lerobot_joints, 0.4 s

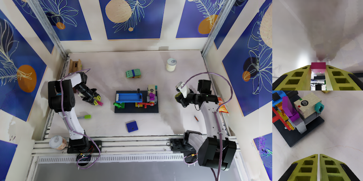R joints -11 59 42 -45 -37 -48, 252 -254 144, 49 52 -70, 73 -68 0, 0. L joints 5 114 73 -64 25 -53, 293 260 19, -22 -44 -87, 89 -45 0, 19. Camera -169 -15 949, 51 1 -86, -2 -100 -2
{"right_j1.pos": -11.0, "right_j2.pos": 58.6, "right_j3.pos": 42.3, "right_j4.pos": -44.7, "right_j5.pos": -37.4, "right_j6.pos": -48.1, "right_grip.pos": 0, "left_j1.pos": 5.2, "left_j2.pos": 114.4, "left_j3.pos": 72.6, "left_j4.pos": -64.4, "left_j5.pos": 25.4, "left_j6.pos": -53.0, "left_grip.pos": 20}

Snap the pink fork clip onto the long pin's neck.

{"right_j1.pos": -11.0, "right_j2.pos": 58.6, "right_j3.pos": 42.3, "right_j4.pos": -44.7, "right_j5.pos": -37.4, "right_j6.pos": -48.1, "right_grip.pos": 0, "left_j1.pos": -5.0, "left_j2.pos": 101.2, "left_j3.pos": 68.6, "left_j4.pos": -70.6, "left_j5.pos": 11.5, "left_j6.pos": -58.0, "left_grip.pos": 0}
